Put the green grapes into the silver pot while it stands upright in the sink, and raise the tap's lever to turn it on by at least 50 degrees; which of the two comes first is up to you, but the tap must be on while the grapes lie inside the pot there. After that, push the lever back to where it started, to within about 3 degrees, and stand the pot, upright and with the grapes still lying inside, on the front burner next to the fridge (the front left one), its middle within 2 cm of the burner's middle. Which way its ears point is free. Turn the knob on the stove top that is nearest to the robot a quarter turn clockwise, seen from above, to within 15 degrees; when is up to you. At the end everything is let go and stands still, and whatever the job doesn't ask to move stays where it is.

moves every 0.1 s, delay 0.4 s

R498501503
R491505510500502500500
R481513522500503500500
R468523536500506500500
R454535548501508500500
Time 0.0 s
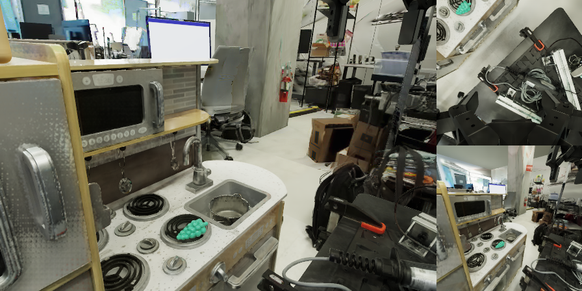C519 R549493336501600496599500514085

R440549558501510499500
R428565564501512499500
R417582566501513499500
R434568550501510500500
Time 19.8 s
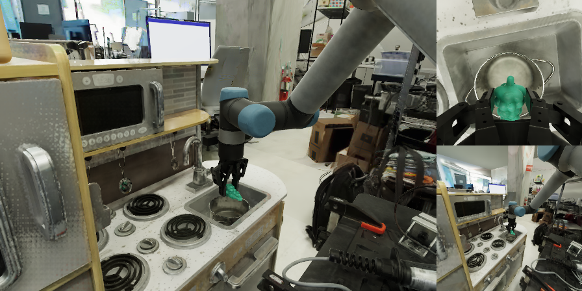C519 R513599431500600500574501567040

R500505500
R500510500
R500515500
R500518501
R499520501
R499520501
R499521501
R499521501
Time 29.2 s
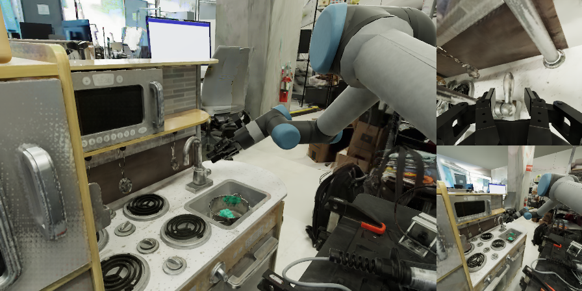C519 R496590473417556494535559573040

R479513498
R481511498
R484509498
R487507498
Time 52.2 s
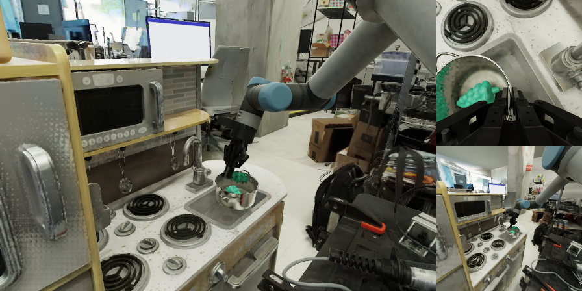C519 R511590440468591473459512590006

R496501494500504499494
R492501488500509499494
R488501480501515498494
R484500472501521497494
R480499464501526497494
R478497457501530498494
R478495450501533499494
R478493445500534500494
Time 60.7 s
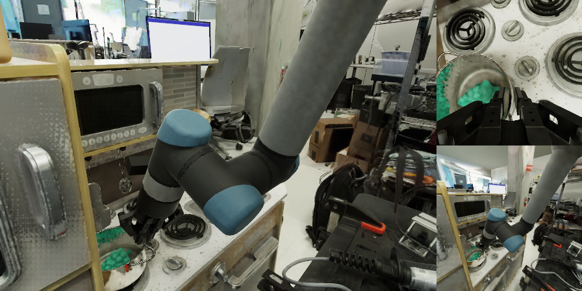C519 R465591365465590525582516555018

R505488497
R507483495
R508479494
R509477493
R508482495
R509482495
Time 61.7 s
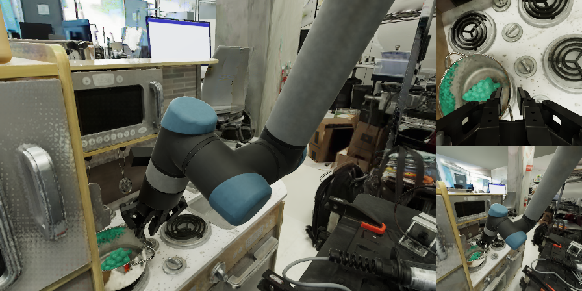C519 R467585364465590525582517555021

R513485498500500500540
R514484498500499500540
R515483498500499500540
R514484498500499499538
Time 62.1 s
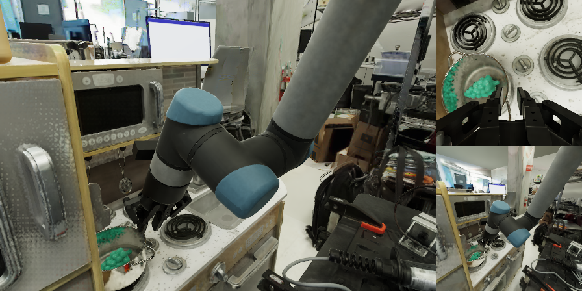C519 R470582363465590525582517555021

R515483498500500499525
R516483498500500499524
R514485498500500500514
R511488498
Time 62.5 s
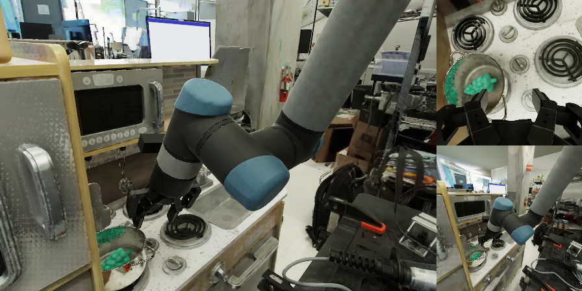C519 R473578363464590525581517556061

R508492499
R505495499
R503497499
R502498499
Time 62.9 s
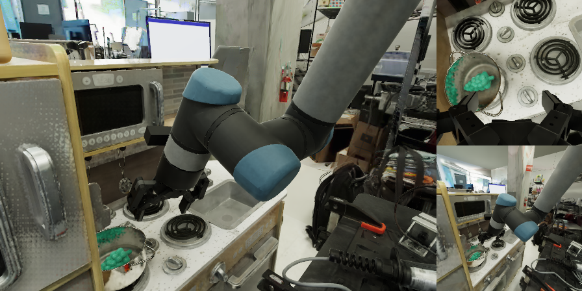C519 R476574363465590525582516556085

R502498499
R501499499
hold
hold
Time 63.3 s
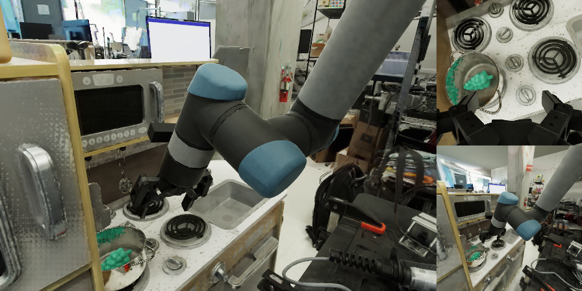C519 R477573363464590525581517556085

hold
hold
hold
hold
hold
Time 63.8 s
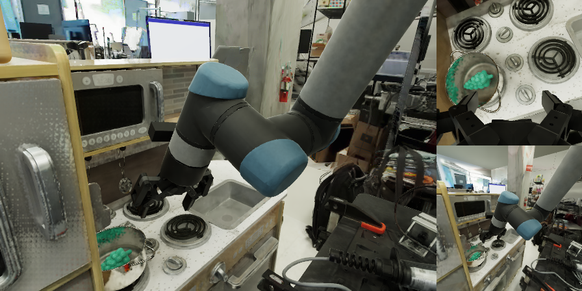C519 R477573363465590525581517556085

hold
hold
hold
hold
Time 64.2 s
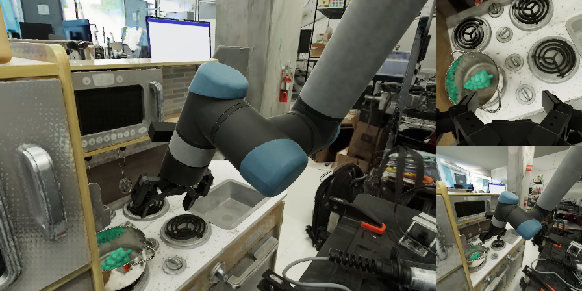C519 R477573363465590525581517556085

hold
hold
hold
hold
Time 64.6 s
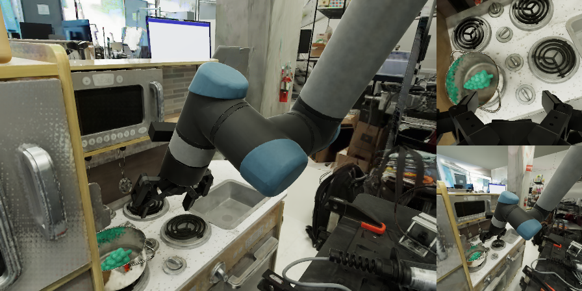C519 R477573363465590525581517556085

done
